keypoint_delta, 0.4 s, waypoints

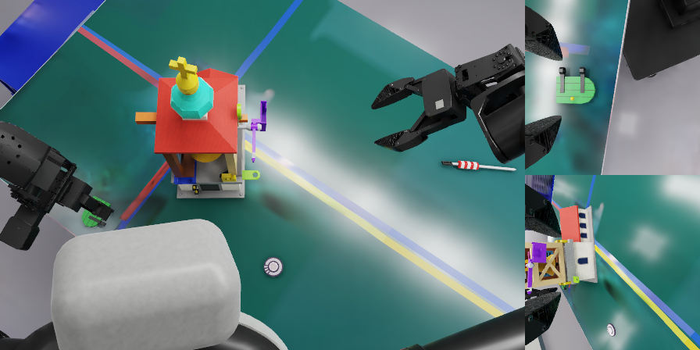R 211 887 367, -69 72 -5, -1 -9 -100, 71. L -370 1060 253, 1 100 0, -89 1 46, 71. Camera 1114, 0 96 29, 100 0 0

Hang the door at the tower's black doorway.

R500500500500500500500500500 L498543502503500497496500502
